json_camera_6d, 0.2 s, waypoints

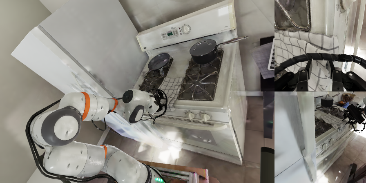R 180 71 957, 67 13 73, -9 99 -10, 39. Camera 735, -53 -62 -59
{"arm": {"position": [0.180, 0.071, 0.957], "rotation": [0.740, 0.002, -0.673, -0.092, 0.991, -0.098], "gripper": 0.039}}

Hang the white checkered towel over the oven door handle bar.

{"arm": {"position": [0.179, 0.069, 0.958], "rotation": [0.745, -0.002, -0.667, -0.098, 0.989, -0.112], "gripper": 0.040}}
